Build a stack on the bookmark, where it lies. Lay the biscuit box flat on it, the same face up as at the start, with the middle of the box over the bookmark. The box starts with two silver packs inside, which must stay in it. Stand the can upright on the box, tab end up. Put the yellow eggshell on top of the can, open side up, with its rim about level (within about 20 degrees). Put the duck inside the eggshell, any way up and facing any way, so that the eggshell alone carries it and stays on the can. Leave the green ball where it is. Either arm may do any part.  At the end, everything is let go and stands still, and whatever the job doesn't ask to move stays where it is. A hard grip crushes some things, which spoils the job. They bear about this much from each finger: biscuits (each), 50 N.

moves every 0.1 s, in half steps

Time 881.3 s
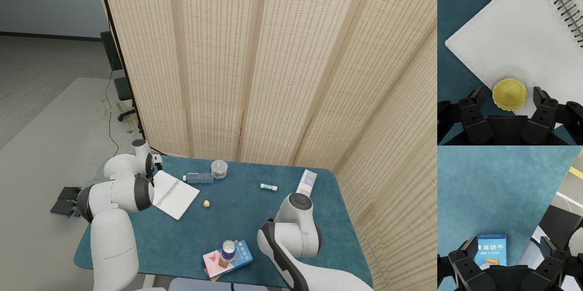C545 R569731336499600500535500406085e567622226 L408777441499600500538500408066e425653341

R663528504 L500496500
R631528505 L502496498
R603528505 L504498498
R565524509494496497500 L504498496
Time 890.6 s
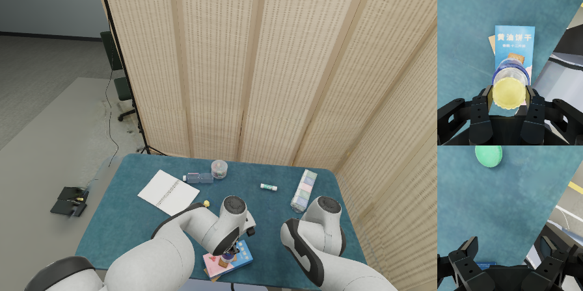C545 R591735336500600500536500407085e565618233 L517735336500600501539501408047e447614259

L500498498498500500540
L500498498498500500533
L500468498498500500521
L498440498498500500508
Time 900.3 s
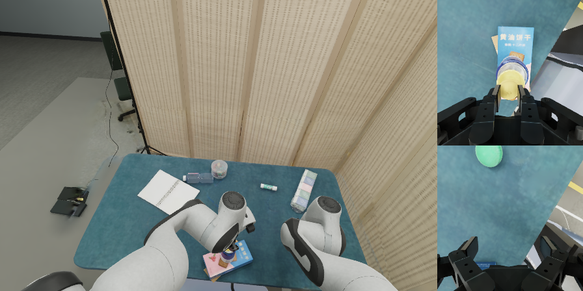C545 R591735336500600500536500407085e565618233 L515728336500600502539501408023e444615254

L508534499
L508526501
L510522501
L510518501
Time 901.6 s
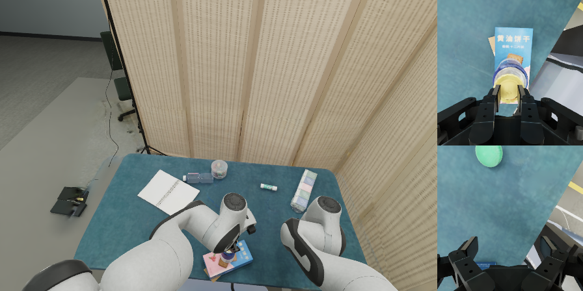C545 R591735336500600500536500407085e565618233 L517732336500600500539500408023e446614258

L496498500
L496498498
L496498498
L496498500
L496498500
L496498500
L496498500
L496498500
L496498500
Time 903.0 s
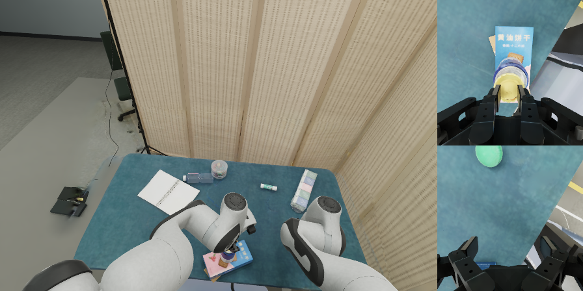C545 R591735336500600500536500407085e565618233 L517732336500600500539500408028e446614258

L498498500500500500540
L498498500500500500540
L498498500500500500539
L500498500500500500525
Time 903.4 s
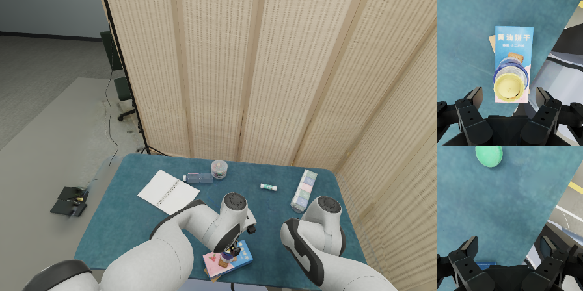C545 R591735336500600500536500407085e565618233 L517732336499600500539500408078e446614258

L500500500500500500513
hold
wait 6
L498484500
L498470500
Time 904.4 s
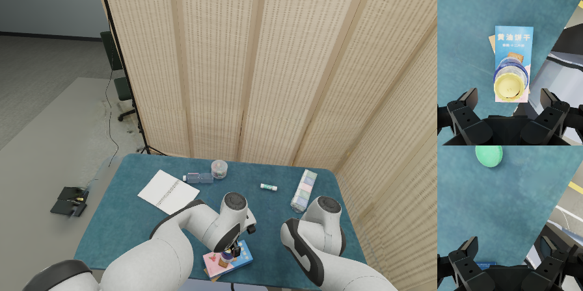C545 R591735336500600500536500407085e565618233 L517732336499600499539499408085e446614258

L500444500
L500420500
L500402498
L500394496
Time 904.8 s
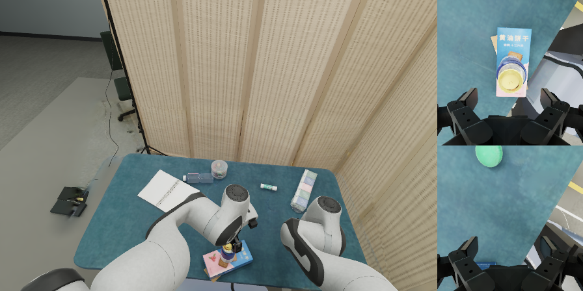C545 R591735336500600500536500407085e565618233 L517722337499600498540499408085e444615254

L497410494504504498500
L497430492504504498500
L499460492504506498500
L499482492
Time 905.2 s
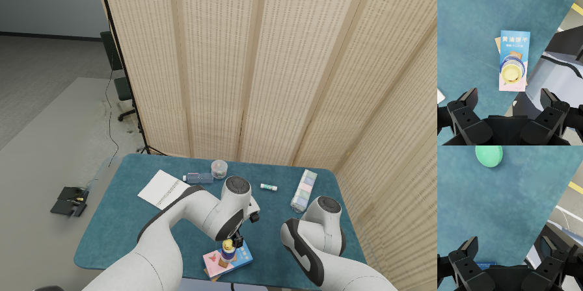C545 R591735336500600500536500407085e565618233 L516711337499600500541500409085e442616249

L501496492
L501500492
L501500492
L501500492
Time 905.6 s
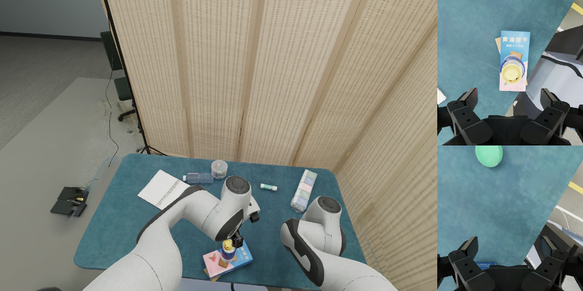C545 R591735336500600500536500407085e565618233 L516711337499600500540500408085e442616249

L501500492
L501500492
L499500494
L498500496
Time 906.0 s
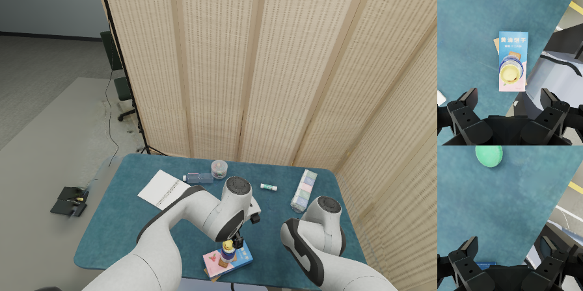C545 R591735336500600500536500407085e565618233 L517711336499600500538500407085e441616248

L496500498
L496502498
hold
hold
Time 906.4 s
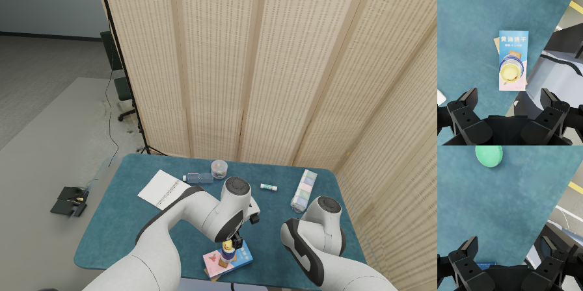C545 R591735336500600500536500407085e565618233 L516711336499600500538500407085e441616248

hold
hold
hold
L504500500
L504500500
L504500500
L504500500
L504500500
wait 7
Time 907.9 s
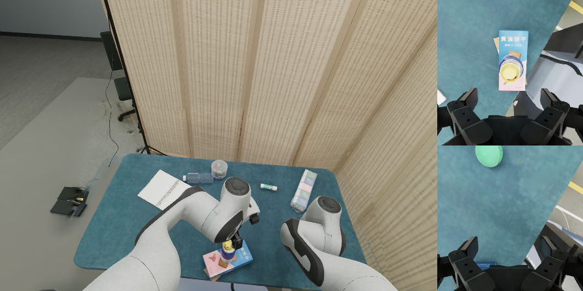C545 R591735336500600500536500407085e565618233 L516711336500600500538500408085e441616248

hold
hold
hold
hold
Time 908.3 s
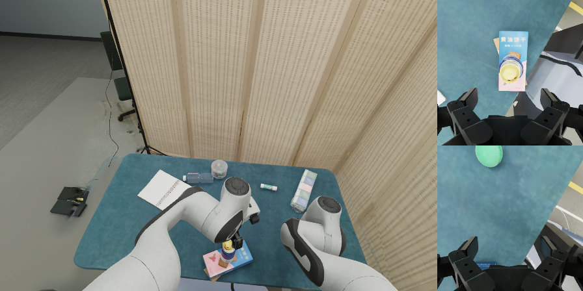C545 R591735336500600500536500407085e565618233 L516711336500600500538500408085e441616248

hold
hold
hold
hold
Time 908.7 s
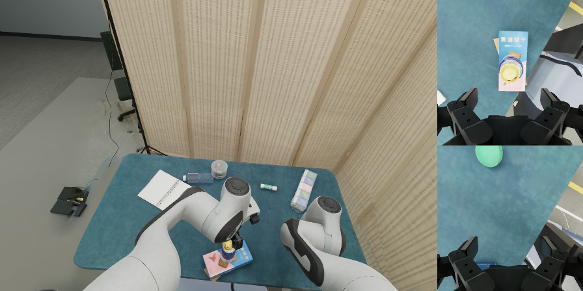C545 R591735336500600500536500407085e565618233 L516711336500600500538500408085e441616248

done
